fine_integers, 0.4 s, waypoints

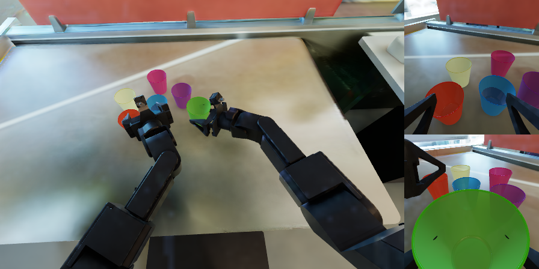R 590 40 99, 45 85 -27, 88 -47 -2, 69. L 572 210 143, 85 46 -26, 47 -88 -1, 91. Base. Camera 219 26 602, 50 0 -87, -1 -100 0
59034,3958,9890,-18011,-10728,-13535,6902,57189,20995,14299,-22138,-5540,-16887,9063,0,0,0

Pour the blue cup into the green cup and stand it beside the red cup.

57539,-861,12913,-17299,-11380,-12957,6177,57151,18737,12690,-21904,-6200,-16431,8989,-4,0,-6
